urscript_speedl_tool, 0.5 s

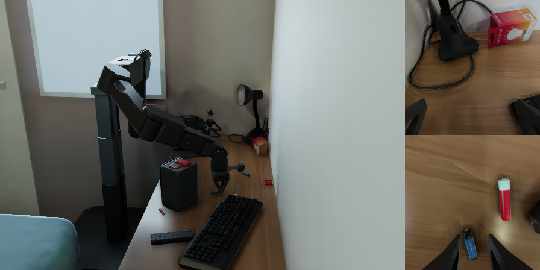R 77 773 1457, 7 100 1, 11 0 -99, 30. L 91 736 2055, 92 38 -10, -11 2 -99, 99. Camera 799, 0 34 94, 100 0 0

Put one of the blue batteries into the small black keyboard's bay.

speedl(in_tool([-0.001, 0.001, 0.009, 0.00, 0.00, 0.00]), a=5) # right
rq_move(176) # right
speedl(in_tool([0.000, 0.000, 0.000, 0.00, 0.00, 0.00]), a=5) # left
rq_move(1) # left
